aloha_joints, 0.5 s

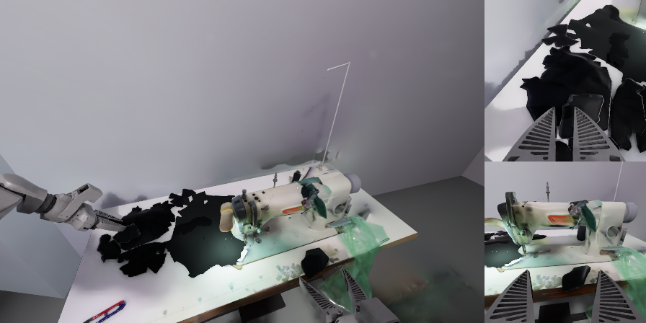R joints -119 -50 -7 -134 22 15 -29, 328 -200 104, 92 17 -35, 19 -98 0, 118. L joints 23 66 28 -57 -19 15 -66, 549 501 48, 38 -38 -85, -70 -71 0, 31. Base. Camera 49 23 667, 84 1 -54, 1 -100 0
[0.407, 1.149, 0.494, -0.998, -0.338, 0.260, -1.159, 0.26, -2.079, -0.880, -0.126, -2.337, 0.380, 0.262, -0.511, 0.98, 0.000, 0.000, 0.000]

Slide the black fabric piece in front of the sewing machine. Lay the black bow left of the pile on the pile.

[0.376, 1.162, 0.579, -0.982, -0.381, 0.238, -1.136, 0.25, -2.079, -0.880, -0.126, -2.337, 0.380, 0.262, -0.511, 1.00, 0.000, 0.000, 0.000]
